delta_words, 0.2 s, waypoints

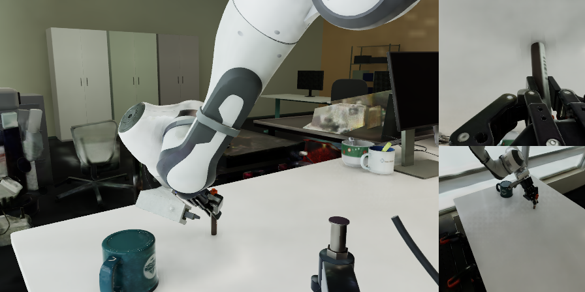R -14 350 837, 42 76 49, -77 0 64, 17. Camera 408, 0 21 98, 100 0 0

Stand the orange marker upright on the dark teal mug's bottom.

R left 1 up 3 near 2 tipaway 0 close 17
